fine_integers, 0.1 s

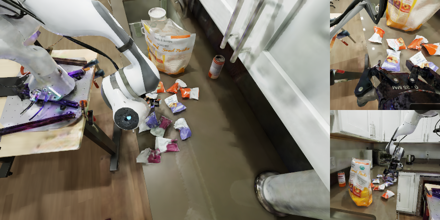R 457 -141 58, 10 66 -74, 99 -13 2, 88. Camera 512 -549 703, 4 47 -88, 100 -8 0
45733,-14145,5849,-19213,-17053,-7628,8820

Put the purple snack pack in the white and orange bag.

46535,-14700,5685,-19469,-16228,-7843,8820
